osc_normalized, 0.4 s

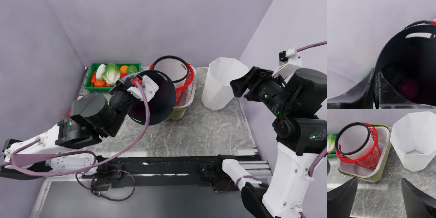R 215 -282 472, 95 12 -28, 4 -97 -25, 73. L 203 92 506, 93 -36 5, -26 -74 -63, 5. Camera -124 6 864, 51 -2 -86, -1 -100 2

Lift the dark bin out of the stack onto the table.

[-0.009, 0.008, 0.006, 0.006, -0.002, 0.008, -0.65, -0.079, -0.161, -0.136, -0.088, 0.344, -0.080, 1.00]
